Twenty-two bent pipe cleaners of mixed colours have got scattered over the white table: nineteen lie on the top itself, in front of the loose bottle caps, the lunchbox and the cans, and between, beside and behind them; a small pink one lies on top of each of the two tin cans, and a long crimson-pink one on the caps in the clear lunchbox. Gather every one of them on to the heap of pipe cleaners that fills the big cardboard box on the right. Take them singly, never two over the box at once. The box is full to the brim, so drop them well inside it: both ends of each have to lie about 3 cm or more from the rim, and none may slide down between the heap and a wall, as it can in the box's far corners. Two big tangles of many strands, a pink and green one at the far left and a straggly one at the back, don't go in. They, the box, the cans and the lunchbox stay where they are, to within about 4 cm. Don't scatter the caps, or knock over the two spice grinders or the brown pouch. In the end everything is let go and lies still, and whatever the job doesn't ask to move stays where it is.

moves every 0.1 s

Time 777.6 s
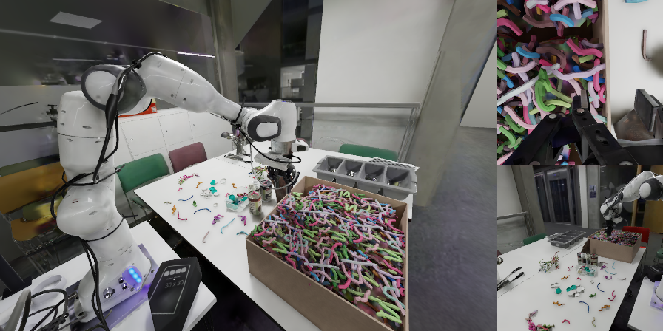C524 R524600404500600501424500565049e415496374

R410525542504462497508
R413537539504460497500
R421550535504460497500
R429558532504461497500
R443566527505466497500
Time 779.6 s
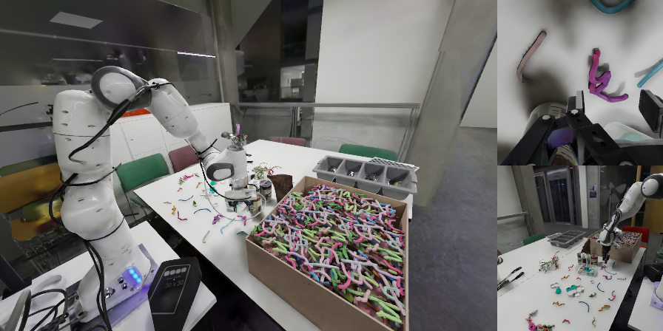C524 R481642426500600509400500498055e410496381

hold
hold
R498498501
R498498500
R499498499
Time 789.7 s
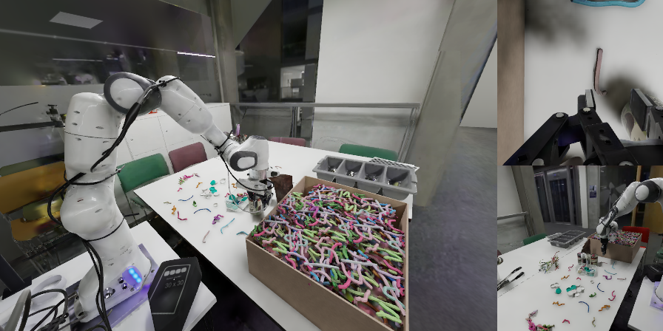C524 R504636420498600498416499554038e417500383

R504536502
R504519502
R505507502502500498500
R505501502502500498500
R505500502502500498500
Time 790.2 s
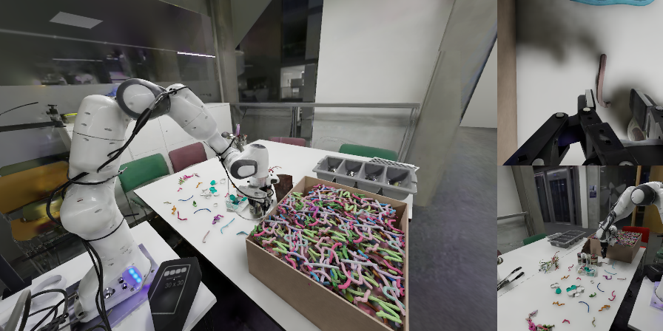C524 R503643419498600498416500555039e420504386

R505500503502500498500
R504500503502500498500
R503500502
R502501501
hold
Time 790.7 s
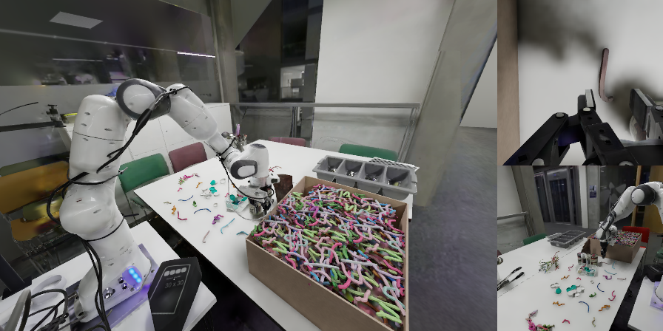C524 R505643420500600500416500555039e421504385

hold
hold
R499501499
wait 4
R499506499
R499512499
R499524499
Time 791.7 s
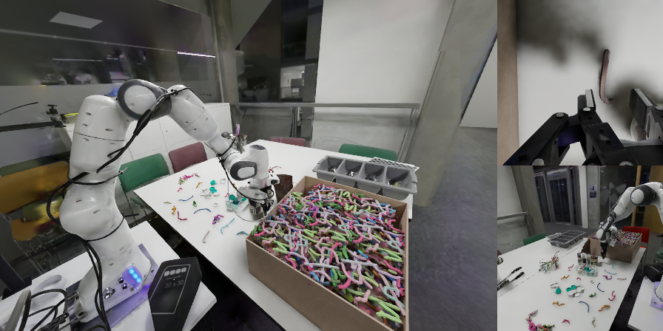C524 R504645420500600500416500555039e422504386

R500535500
R500536500
R501534500
R503525501
R504517502
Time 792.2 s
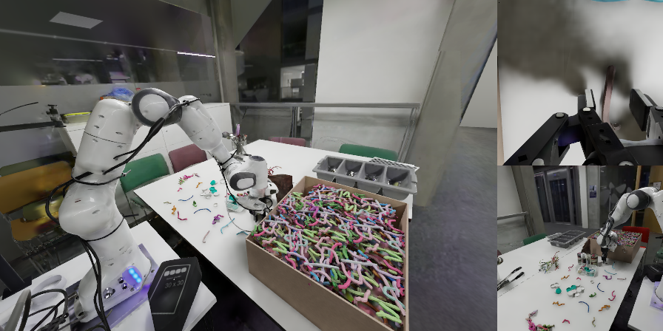C524 R503656419500600499416500555039e426510388

R506510504
R506507504
R506504504
R506502504
R505501504
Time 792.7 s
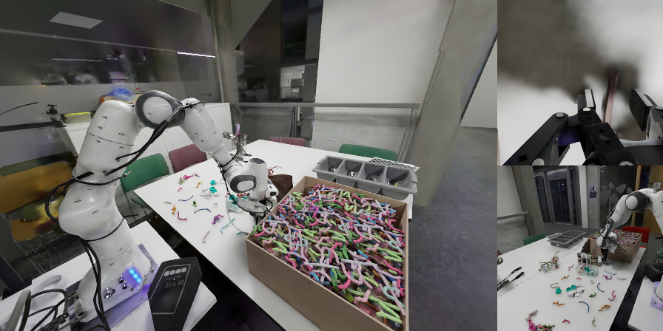C524 R503659419500600499416500555039e428511389

R505501503
R505501503500500500462
R505501503500500500462
R504501502500500500465
R503502501500500500475
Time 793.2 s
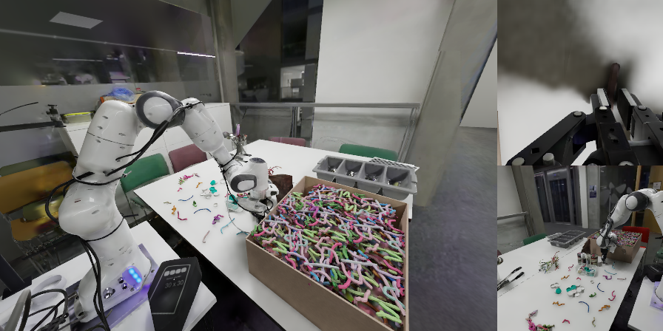C524 R504658420500600500416501555011e428511389

R502502501500500500485
R501502501500500501494
R500502501500500501495
R500502501500500501495
R499502501
R499502501
R499502500
R499502500
R498502500
R498502500
R498502500
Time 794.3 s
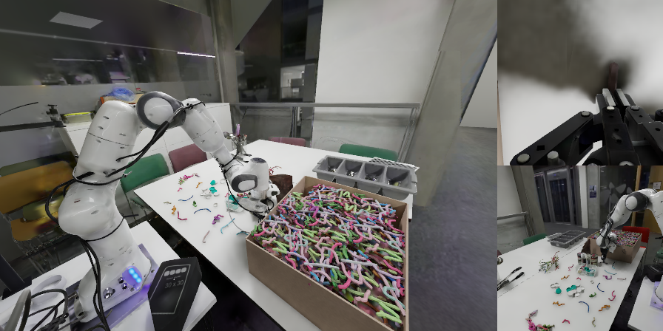C524 R505658420500600500416500555005e428511389

R498502500
R498502500
R498502500
R498502500
R498502500
R498502500
R498502500
R498502500
R498502500
R498502500
R498495500
R498487500
R499468500
R499448499
R500421494500502499495
R500400487499503499495
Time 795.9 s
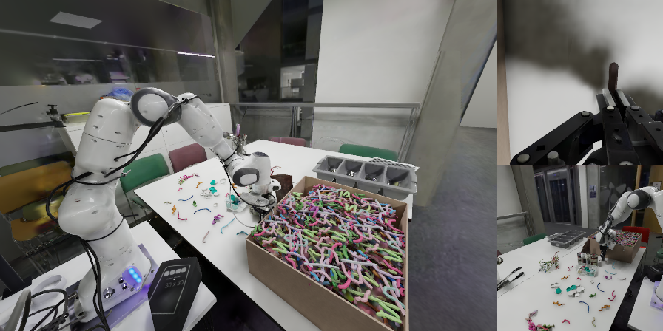C524 R506649421499600501417498555005e425508386

R501389475499505499495
R500387467498507499495
R502393456498508498495
R504401448498509498495
R508414436498511499495
